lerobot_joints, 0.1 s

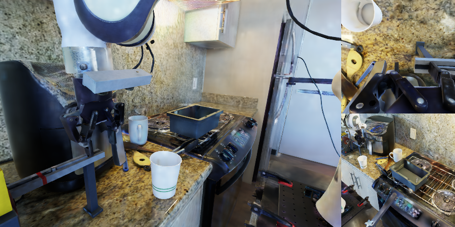R joints 32 21 0 -105 -4 124 33, 539 320 137, 0 -6 -100, -1 100 -6, 56. Camera 205 535 319, 53 -81 -25, -83 -55 3
{"j1.pos": 32.0, "j2.pos": 21.2, "j3.pos": -0.4, "j4.pos": -105.3, "j5.pos": -4.1, "j6.pos": 124.1, "j7.pos": 32.8, "grip.pos": 65}

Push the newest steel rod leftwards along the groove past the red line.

{"j1.pos": 33.1, "j2.pos": 23.2, "j3.pos": -0.2, "j4.pos": -103.0, "j5.pos": -3.9, "j6.pos": 123.3, "j7.pos": 34.3, "grip.pos": 64}
